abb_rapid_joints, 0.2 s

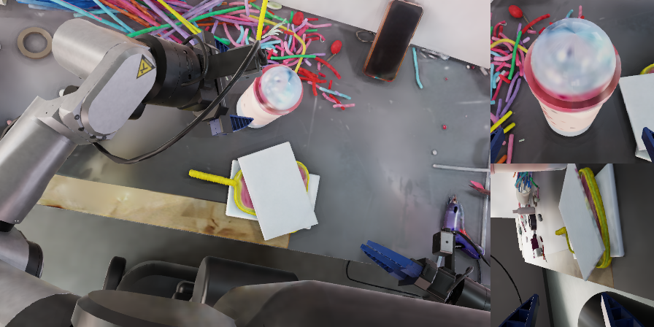R joints 24 -49 18 -83 39 -63 43, 148 -197 107, 38 87 -32, -13 -30 -95, 45. L joints -10 44 -11 -108 -102 -63 -37, 368 128 183, 28 -70 -65, -93 -38 0, 102. Camera 107 236 844, 20 -20 -96, 18 -95 24
T_ROB_R: MoveAbsJ [23.5,-49.1,17.6,-82.8,39.0,-63.0,42.6], vmax, fine, tool0;
T_ROB_R: g_MoveTo 45.0;
T_ROB_L: MoveAbsJ [-9.9,43.9,-10.5,-107.9,-101.9,-62.8,-37.3], vmax, fine, tool0;
T_ROB_L: g_MoveTo 101.6;

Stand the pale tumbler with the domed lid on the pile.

T_ROB_R: MoveAbsJ [24.6,-50.3,17.0,-84.4,39.0,-62.2,43.4], vmax, fine, tool0;
T_ROB_R: g_MoveTo 46.3;
T_ROB_L: MoveAbsJ [-10.5,43.7,-10.7,-107.5,-101.8,-62.9,-37.4], vmax, fine, tool0;
T_ROB_L: g_MoveTo 102.2;
